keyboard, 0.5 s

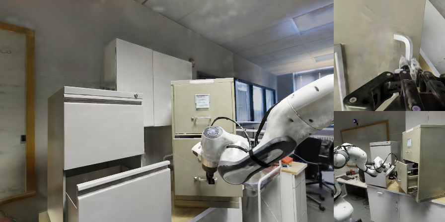R 206 330 835, 9 75 65, -8 66 -75, 13. Camera 552, 0 -3 100, 100 3 0

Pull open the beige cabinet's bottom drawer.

> a8 s69 k2 x13
